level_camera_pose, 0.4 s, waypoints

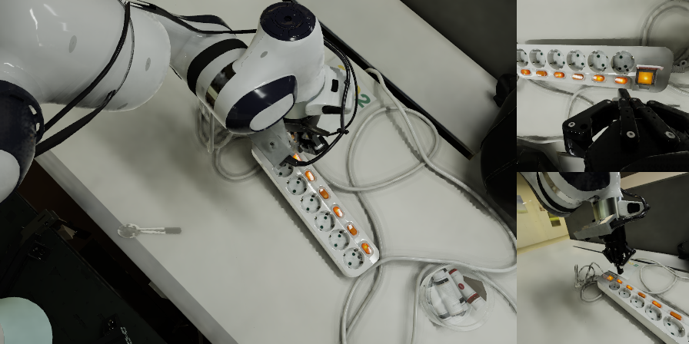R 78 953 304, 12 98 -17, -58 20 79, 0. Camera 1039, 0 97 26, 100 0 0
R519738326512598483442520579000

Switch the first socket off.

R518745325512598484442520579000
